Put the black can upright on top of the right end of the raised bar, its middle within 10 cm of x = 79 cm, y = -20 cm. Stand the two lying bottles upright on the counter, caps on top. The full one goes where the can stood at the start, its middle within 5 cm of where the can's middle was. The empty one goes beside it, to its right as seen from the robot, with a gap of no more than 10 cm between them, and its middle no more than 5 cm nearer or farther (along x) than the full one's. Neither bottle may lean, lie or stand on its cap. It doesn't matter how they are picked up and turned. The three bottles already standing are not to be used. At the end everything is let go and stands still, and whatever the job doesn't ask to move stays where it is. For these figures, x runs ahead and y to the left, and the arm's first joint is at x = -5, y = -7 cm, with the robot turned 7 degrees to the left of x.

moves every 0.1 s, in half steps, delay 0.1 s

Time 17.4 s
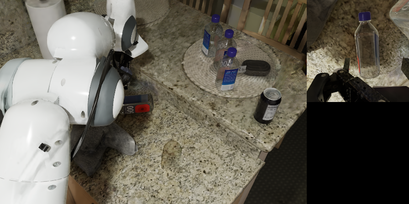C548 R475706462497600501498499600082e461600349

R489506506
R491506505
R495504502
hold
hold
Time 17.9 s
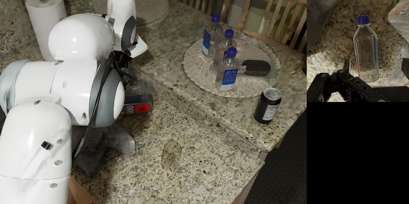C548 R474707463495600500499500600082e461602350

R501496498
R501496498
R502498496
hold
R502498496
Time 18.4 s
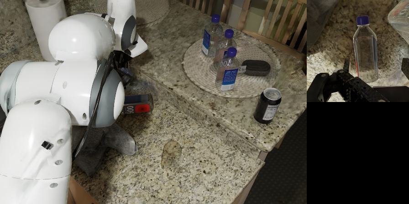C548 R474707463495600500498500600082e461603350

R502498496
R502498496
R502498496
R506512496502498496500
R509526493504496491500
R517550490507492483500
R525572491511488474500
R527588492513486471500
R527596494514484471500
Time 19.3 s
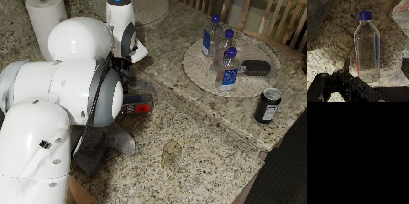C548 R477715462502600502494498600082e460603351

R523594497513486475500
R522588500510492482500
R517576505507496488500
R515564511507498490500
R513554516508498492500
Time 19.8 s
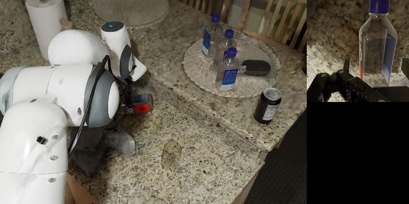C548 R480731459510599505488496599082e458608353

R509536519508500492500
R507530520507500494500
R508526523507500494500
R508526523507500494500
R508526523507500494500
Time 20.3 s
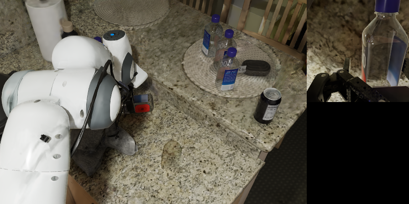C548 R480736459510599506487496599082e459611354

R508528523507500494500
R506528522507500494500
R506528522507500494500
R507522520507500494500
R507514520507500494500
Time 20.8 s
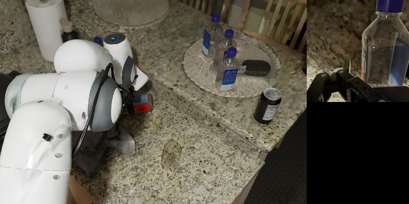C548 R481740460510599506487496599082e459614355

R507510520507500494500
R505506519507500494500
R505506519505500493500
R504506517505500493500
R503508514504500495500
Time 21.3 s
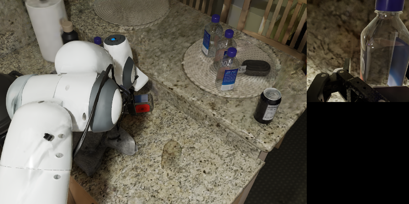C548 R481740461512599507487495599082e459615355

R500506511
R499504506
hold
hold
hold
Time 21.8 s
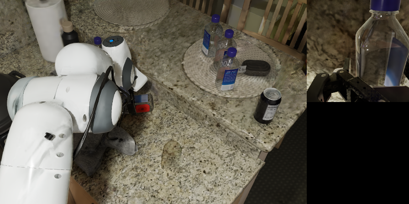C548 R481741462513599508487493599082e459617356

hold
hold
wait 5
R500498496500500500460
R500498496500500500460
R500498496500500500460
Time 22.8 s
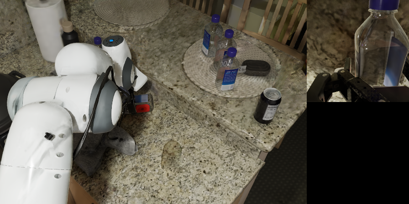C548 R481741463513599509487493599069e459617356

R500498496500500500460
R499498497500500500460
R500498496500500500460
R500498496500500500460
R500498496
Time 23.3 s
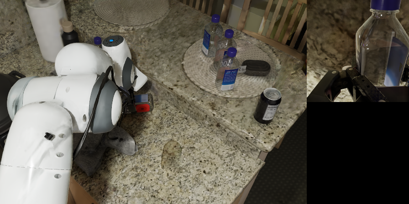C548 R481741463513599509487493599062e459615356

R500480496
R500462496
R501426494498502504490
R503390493498504506490
R509356484496508516490
R513338471492510523490
R511346463490510528490
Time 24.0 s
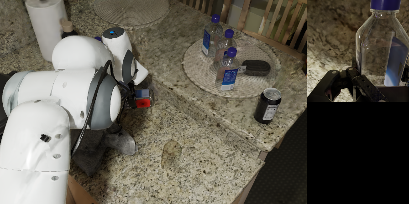C548 R483728462511599507491494599062e460609353

R508364460491508531490
R500406470494504524490
R491444481497500518490
R482470490497498512490
R477482497498496510490
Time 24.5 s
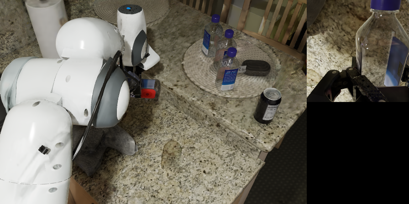C548 R487713457502600504497496600062e464599347

R480482500499496508490
R485478504501496509490
R491476505501496507490
R498478506
R503484503
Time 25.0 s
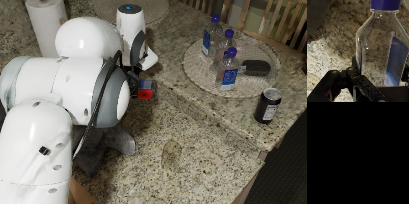C548 R484712456498600503495497600062e464598347

R503494503
hold
R498506504
R498506504
R498506504
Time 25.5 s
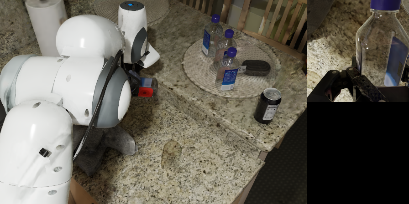C548 R484710456498600503495496600062e465597346

R501506503
R501506503
R501506503
R501504503
R502504505
R502502505
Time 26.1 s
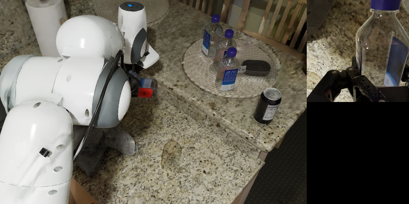C548 R484711456497600503495497600062e465597346

R502500505
R500500504
hold
hold
hold
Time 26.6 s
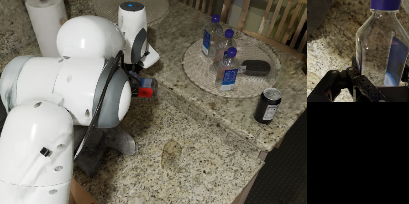C548 R484711457497600503495497600062e466597346

hold
R506500492498504504490
R510500481498508510490
R520500463498514519490
R529500443499518528490
R536500422499520539490
R536496405499522543490
R536488396500522546490
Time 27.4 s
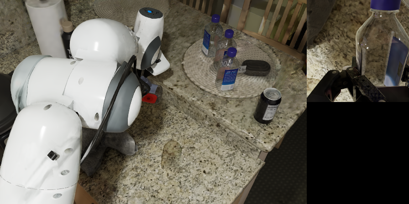C548 R490714451481598505508496600062e472596344

R529482391502522546490
R523478390504522547490
R518476390506522546490
R517478390508522547490
R517478390508524547490
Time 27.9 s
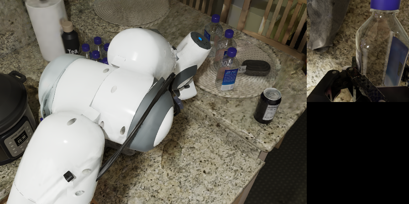C548 R500714436455588514525497597062e485593335

R517478390511524546490
R518478392513524545490
R516478396515524546490
R515478398516524544490
R514476400518524545490
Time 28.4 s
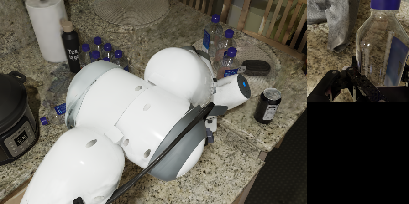C548 R508714420436571531542498591062e497591324

R516476402521524544490
R517478405522524544490
R517480409523526542490
R518484412525526543490
R517488414527526544490
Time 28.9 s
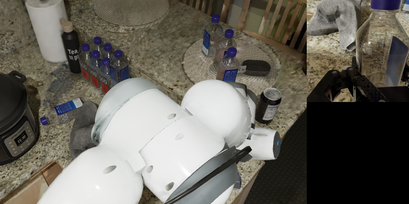C548 R517713403428548550557499582062e507592312

R517494418530524543490
R518500421530524541490
R514516432528522536490
R510528441527520533490
R500536463520512524490
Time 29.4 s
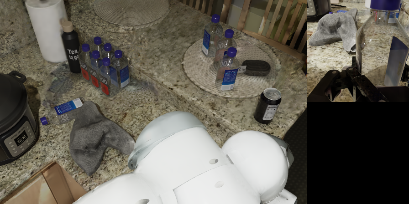C548 R523716388430524567569499572062e517600302

R495538481514508517490
R493530497510502513490
R490520504507500509490
R489508506505498509490
R488500503504498506490
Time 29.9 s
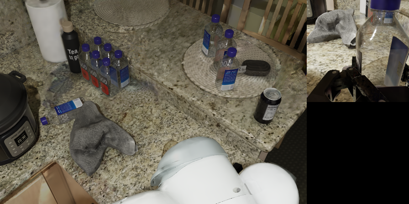C548 R524724385431516571572499570062e523609299

R487498501502498505490
R485498500
R485498500
R485498500
R483498499
R486498498
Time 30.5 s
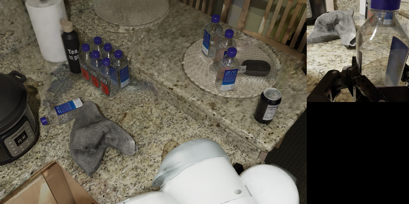C548 R524724386431515571572499570062e523611299

R486498498
R491498496
R495498496
R497498497
R497498497
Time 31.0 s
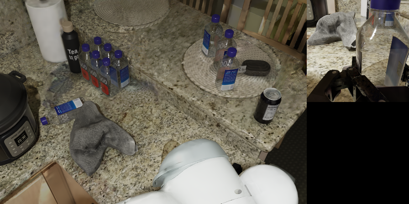C548 R523724386430514570571500570062e524611299

R497498497
R497498497
R499498497
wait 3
R501498498500500500520
R502498496500500500520
R502498496500500500520
R503502497498502499514
R503504497498502499505
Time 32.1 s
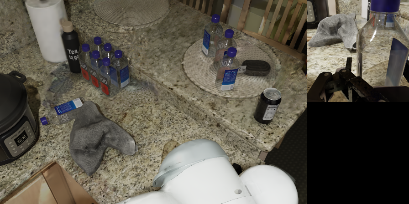C548 R522724386430513570571500571082e524611299

R503504497
R514492488496500498500
R521480481
R538458462495496496500
R550438443494492493500
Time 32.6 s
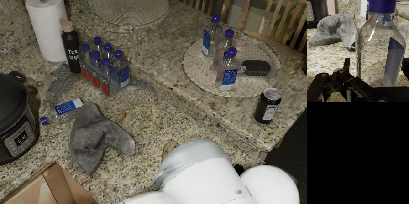C548 R525722384431514571572500570082e522608298

R549408430488480488500
R545386426482472481500
R521376441476464475500
R499378461472458469500
R463400489471456466500
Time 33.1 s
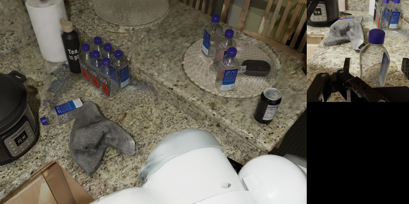C548 R534702372424526559561499579082e515595296

R436424507472454464500
R404456531472454464500
R389480546473454462500
R377506563476458459500
R373522574479460458500
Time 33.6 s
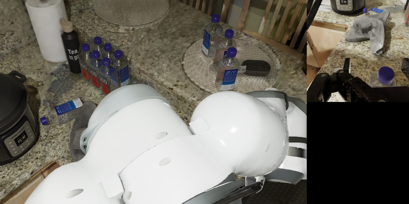C548 R518689379419549531537502593082e500580302

R371528578483460458500
R373532579486462457500
R379530581488462456500
R382528582488462456500
R383526585490462457500
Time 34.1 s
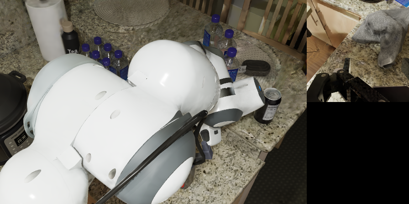C548 R494692394426567509516505599082e487574311

R386526588495462456500
R386526593496464457500
R389524598498464458500
R390522605500464459500
R389522613504464460500
